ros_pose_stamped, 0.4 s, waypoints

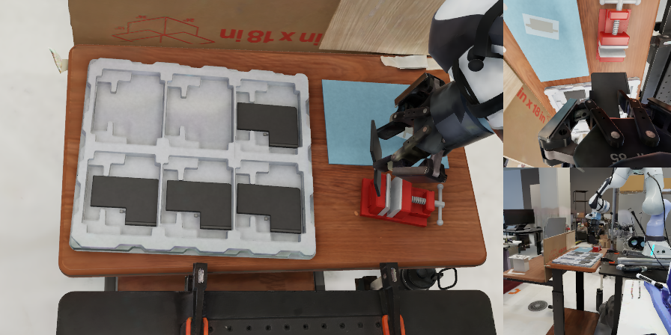R 478 -126 122, 7 36 -93, -98 20 1, 43. Camera 148 200 851, 38 -19 -91, -9 -98 16
pose: {position: {x: 0.4782, y: -0.1265, z: 0.1220}, orientation: {x: -0.619, y: 0.763, z: 0.121, w: 0.142}}
gripper: {position: 0.0433}

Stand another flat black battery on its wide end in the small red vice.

pose: {position: {x: 0.4521, y: -0.1785, z: 0.1266}, orientation: {x: -0.577, y: 0.716, z: 0.253, w: 0.301}}
gripper: {position: 0.0031}
